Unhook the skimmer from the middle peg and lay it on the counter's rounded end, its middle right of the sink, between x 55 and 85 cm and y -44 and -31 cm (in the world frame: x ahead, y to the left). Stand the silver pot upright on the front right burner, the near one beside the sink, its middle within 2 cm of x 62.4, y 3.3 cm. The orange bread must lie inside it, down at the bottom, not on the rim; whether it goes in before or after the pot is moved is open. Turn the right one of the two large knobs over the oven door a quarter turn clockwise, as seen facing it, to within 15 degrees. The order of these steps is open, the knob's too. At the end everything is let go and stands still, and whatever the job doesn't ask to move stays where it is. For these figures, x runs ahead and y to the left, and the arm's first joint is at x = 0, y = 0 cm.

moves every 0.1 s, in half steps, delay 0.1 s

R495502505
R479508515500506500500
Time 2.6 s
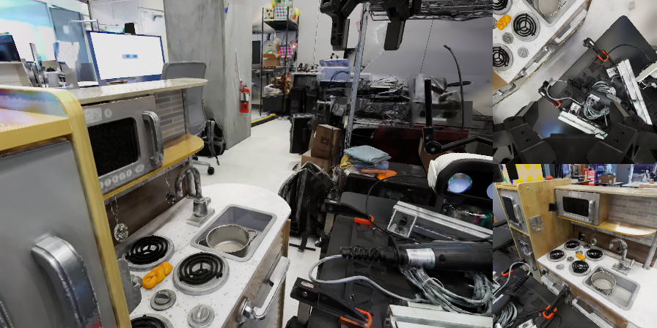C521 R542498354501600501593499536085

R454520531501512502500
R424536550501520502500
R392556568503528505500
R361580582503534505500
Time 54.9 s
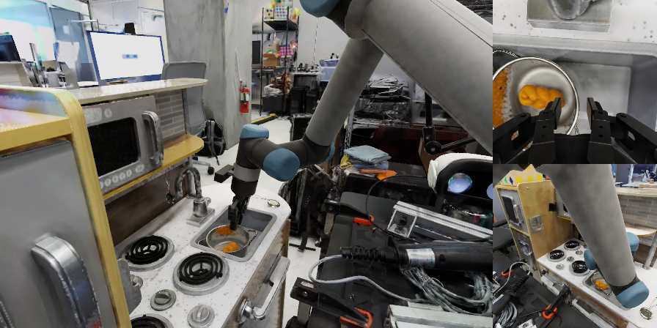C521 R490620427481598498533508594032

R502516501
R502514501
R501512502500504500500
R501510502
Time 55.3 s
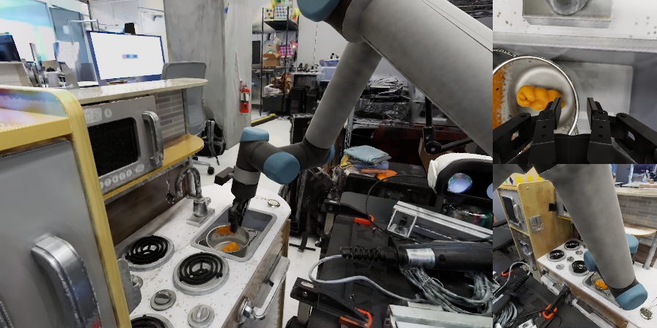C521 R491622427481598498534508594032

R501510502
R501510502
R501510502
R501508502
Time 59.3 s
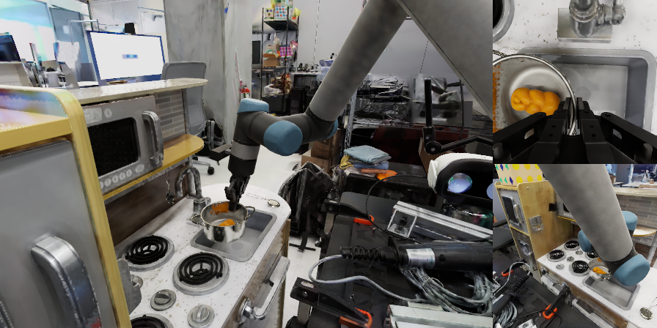C521 R489601422481598499537508593008

R497488497
R498492499
R498494499
hold
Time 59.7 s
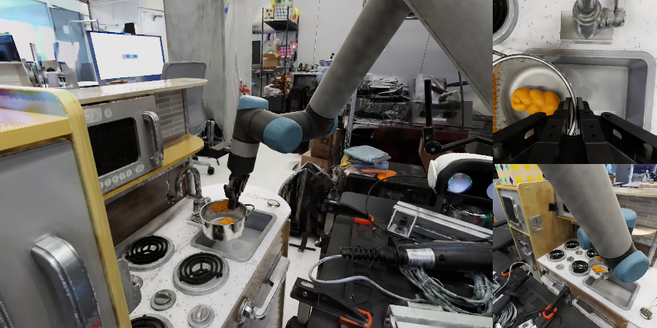C521 R489599421481598499537508593008

hold
hold
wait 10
R469504440
R421504325
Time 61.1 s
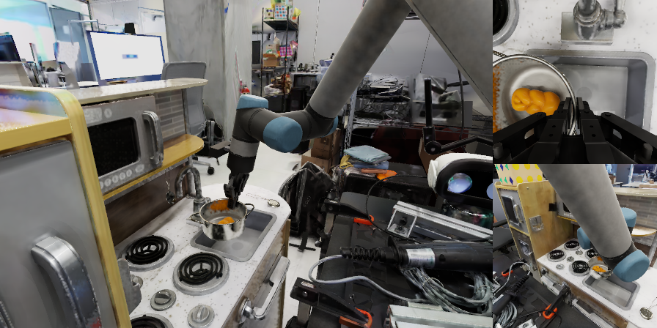C521 R488599421481598499537508593008

R403504264
R416502291
R442498347
R468494411
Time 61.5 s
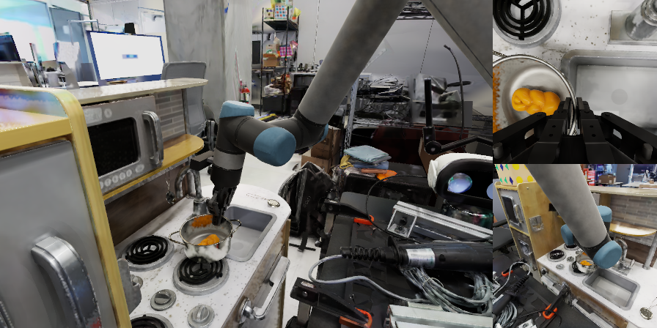C521 R479600400481598499537508593008

R483494456
R491492479
R496492491
R499492498
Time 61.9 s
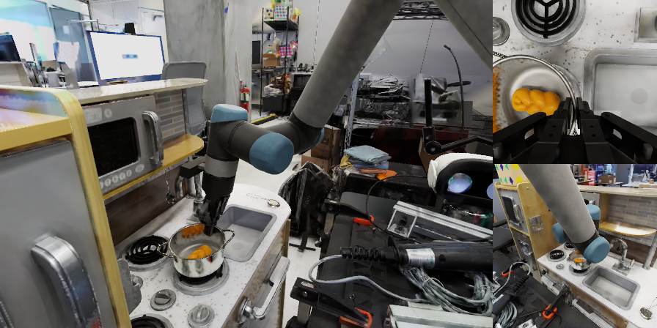C521 R476600392481598499537508593007

R500494500
hold
hold
hold
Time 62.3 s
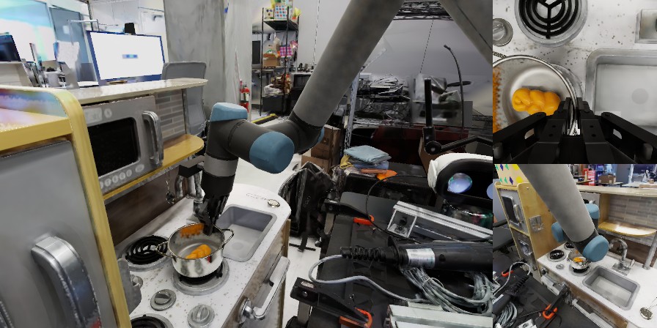C521 R476599391481598499537508593007

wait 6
R498506499
R498510499
R498512499
R498514499
R498514499
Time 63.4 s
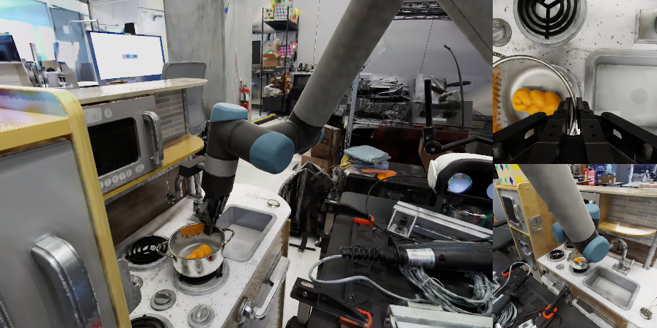C521 R476600391481598499537508593007

R498514499
R496512499
R496512499
R496512499
